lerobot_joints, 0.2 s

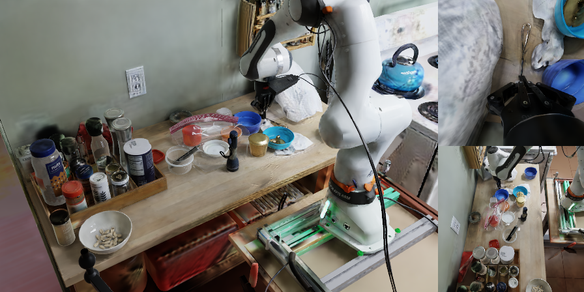R joints -8 28 -4 -121 2 148 -27, 556 -115 13, -3 0 -100, -24 97 0, 5. Camera -549 781 915, 68 -42 -60, -53 -85 0
{"j1.pos": -7.7, "j2.pos": 28.1, "j3.pos": -3.6, "j4.pos": -121.1, "j5.pos": 2.3, "j6.pos": 147.6, "j7.pos": -27.4, "grip.pos": 5}

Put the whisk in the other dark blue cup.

{"j1.pos": -7.0, "j2.pos": 25.8, "j3.pos": -4.1, "j4.pos": -121.8, "j5.pos": 1.6, "j6.pos": 145.9, "j7.pos": -26.3, "grip.pos": 0}
